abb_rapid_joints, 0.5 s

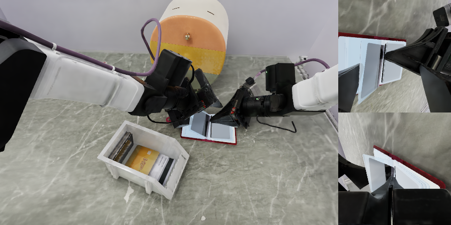R joints 1 116 55 8 -44 36, 395 -165 20, 43 71 -56, -11 -58 -81, 0. L joints -44 126 82 8 5 -61, 386 -127 57, 52 -62 -59, 2 -68 73, 91. Camera -14 -20 501, 66 -1 -75, 1 -100 3
T_ROB_R: MoveAbsJ [1.1,116.0,55.4,8.2,-44.3,35.9], vmax, fine, tool0;
T_ROB_R: g_MoveTo 0.0;
T_ROB_L: MoveAbsJ [-43.9,126.0,81.9,8.0,5.0,-60.7], vmax, fine, tool0;
T_ROB_L: g_MoveTo 91.2;

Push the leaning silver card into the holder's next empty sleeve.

T_ROB_R: MoveAbsJ [1.7,115.9,55.8,8.9,-43.7,37.0], vmax, fine, tool0;
T_ROB_L: g_MoveTo 91.6;
